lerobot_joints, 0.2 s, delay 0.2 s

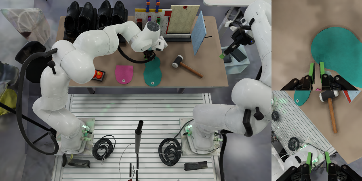R joints -4 -22 -20 -128 14 84 -62, 334 -476 251, -24 47 -85, 62 -60 -51, 26. L joints -35 26 -14 -102 16 127 1, 459 -64 34, 7 5 -100, -83 -54 -9, 10. Camera -262 12 1175, 39 0 -92, 0 -100 0
{"right_j1.pos": -4.0, "right_j2.pos": -21.6, "right_j3.pos": -19.8, "right_j4.pos": -127.8, "right_j5.pos": 14.1, "right_j6.pos": 83.8, "right_j7.pos": -61.8, "right_grip.pos": 32, "left_j1.pos": -34.5, "left_j2.pos": 26.3, "left_j3.pos": -14.2, "left_j4.pos": -101.7, "left_j5.pos": 15.7, "left_j6.pos": 127.5, "left_j7.pos": 1.5, "left_grip.pos": 13}

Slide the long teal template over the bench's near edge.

{"right_j1.pos": -4.0, "right_j2.pos": -21.6, "right_j3.pos": -19.8, "right_j4.pos": -127.8, "right_j5.pos": 14.1, "right_j6.pos": 83.8, "right_j7.pos": -61.8, "right_grip.pos": 32, "left_j1.pos": -32.9, "left_j2.pos": 31.6, "left_j3.pos": -16.4, "left_j4.pos": -93.6, "left_j5.pos": 17.5, "left_j6.pos": 125.7, "left_j7.pos": 18.7, "left_grip.pos": 12}
